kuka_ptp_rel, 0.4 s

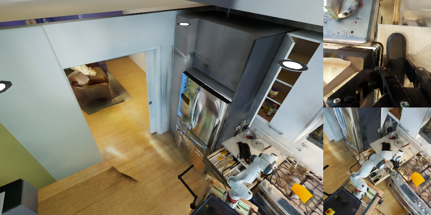R joints -12 43 -6 -93 -5 121 1, 570 -214 17, -32 -7 -95, 25 96 -15, 30. Camera -1034 161 2027, 58 49 -65, 65 -76 0

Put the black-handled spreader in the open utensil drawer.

PTP_REL {A1 0.58, A2 -10.90, A3 -0.66, A4 -13.61, A5 -0.28, A6 2.80, A7 2.21}
GRIP(0.0)
